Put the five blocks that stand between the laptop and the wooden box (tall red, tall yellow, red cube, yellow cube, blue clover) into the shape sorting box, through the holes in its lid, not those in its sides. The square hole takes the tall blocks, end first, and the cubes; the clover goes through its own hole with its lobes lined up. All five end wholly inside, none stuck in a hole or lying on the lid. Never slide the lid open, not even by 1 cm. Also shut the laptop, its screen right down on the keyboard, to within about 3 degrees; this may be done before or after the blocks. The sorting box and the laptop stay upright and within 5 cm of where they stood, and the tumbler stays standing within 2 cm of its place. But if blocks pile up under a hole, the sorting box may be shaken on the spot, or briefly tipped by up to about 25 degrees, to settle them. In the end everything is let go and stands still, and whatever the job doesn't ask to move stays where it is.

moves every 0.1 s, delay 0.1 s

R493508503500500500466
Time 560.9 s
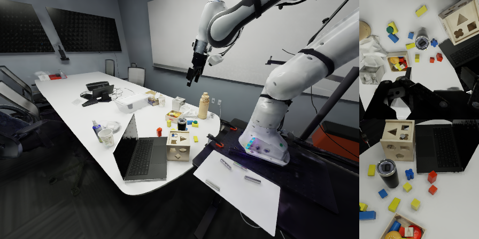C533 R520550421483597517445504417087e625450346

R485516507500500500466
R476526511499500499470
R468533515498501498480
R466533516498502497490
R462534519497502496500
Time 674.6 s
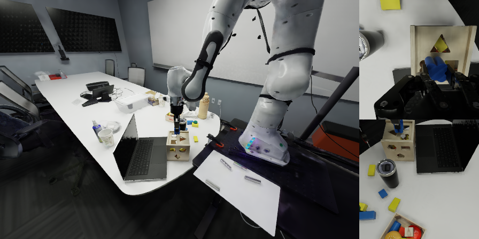C533 R499611393503600497499497400035e568455382

R502500500
R502500500
R502499500
R502499500
hold
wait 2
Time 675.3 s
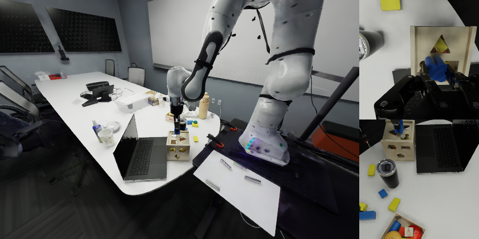C533 R500611393504600497499497400035e568455382

R498503501501500501490
R496506502
R493509502
R491512501
R489514500500500502490
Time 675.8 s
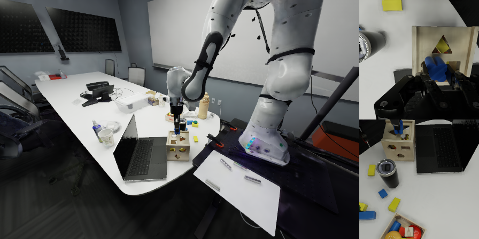C533 R500612393504600498499498400035e567456383

R489514499
R489513499501500503490
R489511499501500504490
R490510498501499504490
R490508498501499504490
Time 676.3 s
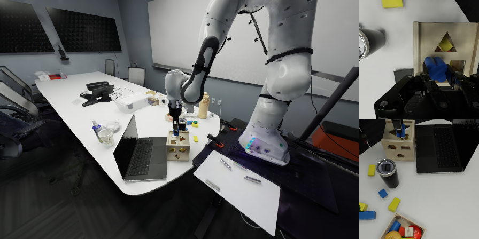C533 R498615394504600499499499400035e563458384

R491507498501500504490
R492506498500500504490
R492506498500500504490
R493506499501500503490
R493507499501500503490
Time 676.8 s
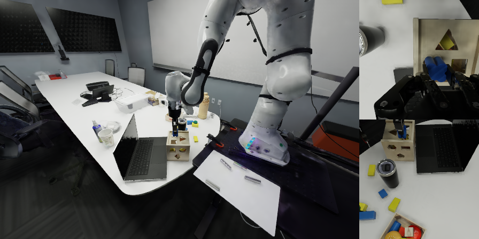C533 R497617394503600500499500400035e562459385

R493507498500500503490
R494508497500500503490
R494508498500500503490
R494509498500499503490
R494508498500499503490
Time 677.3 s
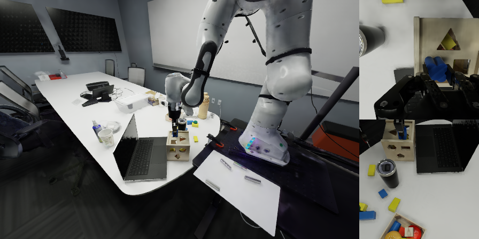C533 R496618395502600500499500400035e561460385

R495508497
R495508497
R495508497
R495508497
R495508497
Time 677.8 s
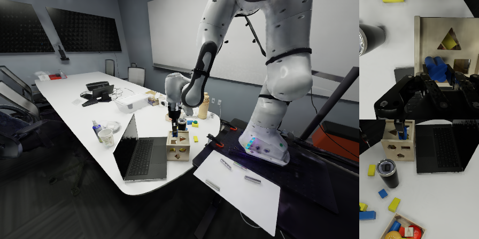C533 R496618395502600501500501400035e560460385

R496508497
R497508497
R497508497
R497505496
R497502496
R497502496
R497503495
R497503495
R497503495
R497503495
R497503495
R497503495
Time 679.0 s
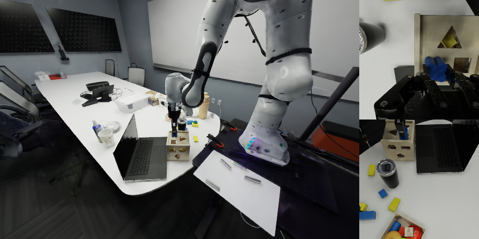C533 R495618394501600501500501400035e560460385

R499503496
R500503497
R500504497
R500504498
R500502500
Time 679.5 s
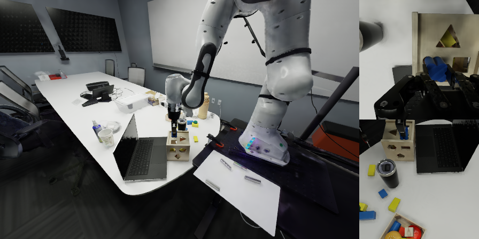C533 R495619393500600500500500400035e559461385

hold
R500500501
hold
R499498501
R499498502
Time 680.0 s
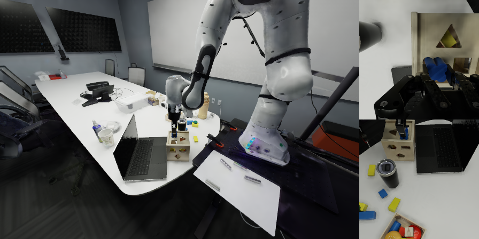C533 R495621393500600500500500400035e558461385

R499497502
R500497502
R500498502
R500498502
R500498501
R501498501
R501498500
R501498500
R501498500
R501498500
R501498500
R501498500
R501498500
R501499500
R502499500
R502499500
R502499500
R502499500
R502499500
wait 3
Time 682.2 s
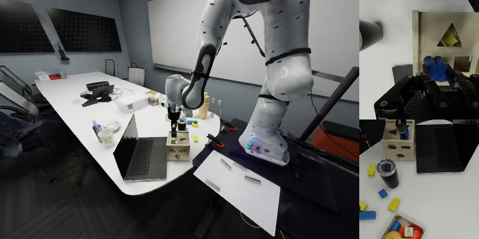C533 R495620394500600500500500400035e559461385

hold
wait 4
R500501500500500500514
R500500500500500500511
R500500500500500500511
R500500500500500500505
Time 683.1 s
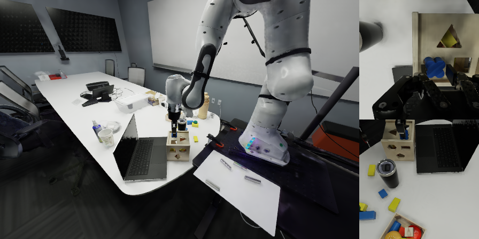C533 R495620394500600500500500400046e559461385

hold
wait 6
R494491499
R488481497
R478465494
R468451491
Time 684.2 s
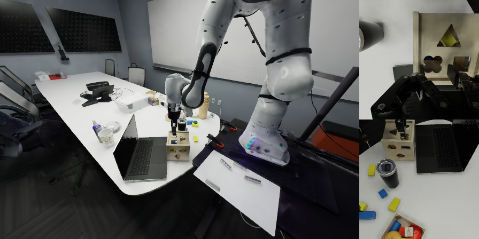C533 R494618394500600501500501400046e560460384

R457442488499499501500
R451438487499497501500
R450450487498496501500
R451463486497496501500
R452475486497496500500
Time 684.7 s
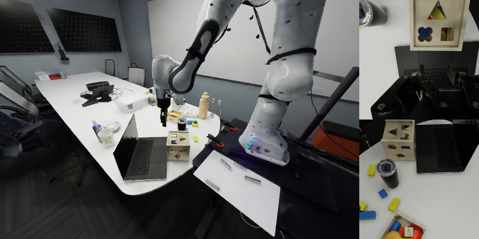C533 R480597390499600503500503400046e567454378

R462487488496497500500
R458494485496497500460
R453500483496497500460
R446502481496497499460
R453504483496498499467
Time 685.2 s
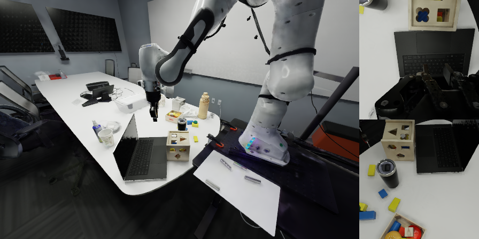C533 R466589387498600503503503400023e564456378

R450505483496498499477
R448506484497499500486
R444505483497499500500
R452506486
R450507487
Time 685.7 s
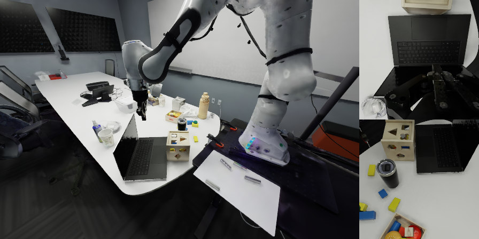C533 R451587382498600501505501400000e556461379

R447508489498498500500
R442507488
R450509490
R449510491
R447512493
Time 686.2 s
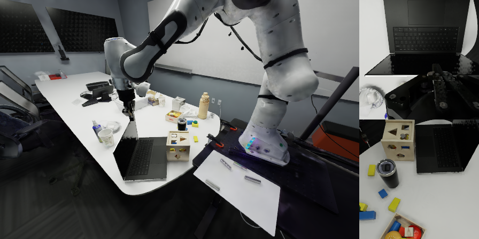C533 R437585378497600501506501400000e547469379

R448512494
R448519495
R448527496
R456539497
R464548498
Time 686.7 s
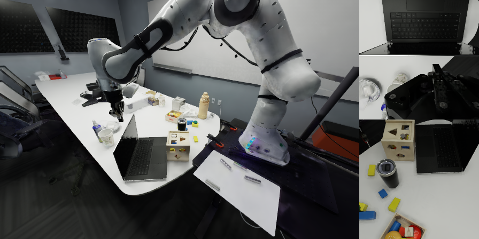C533 R424587377498600500507500400000e539479379

R477554499
R486555499
R499547500
R509539501500499501500
R522526501
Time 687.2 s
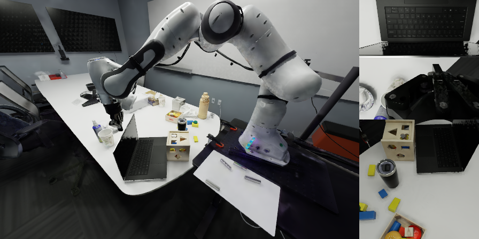C533 R422604377500600500507500400000e532488379

R532516501500499500500
R542511502500500499500
R550509504
R545508504
R549514504500500498500
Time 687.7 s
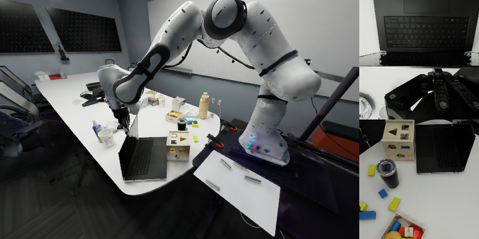C533 R431608377501600500507500400000e534485380

R550518504500500497500
R547520504
R547525503500500497500
R546529503
R542530503500500498500
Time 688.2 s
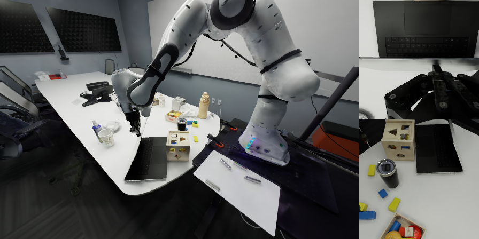C533 R447614379506600501507501400000e539479381

R540534502
R537537502499500498500
R532536501
R528540501499500499500
R523546500499500499500
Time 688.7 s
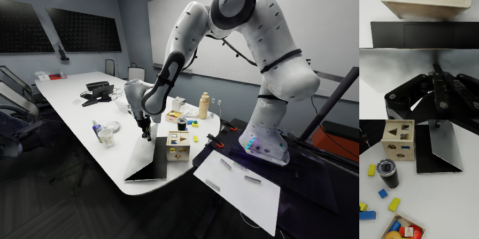C533 R460624380511599502507501400000e539479382

R517543499
R512546498499500499500
R507547497
R503545497
R499544496499500500500
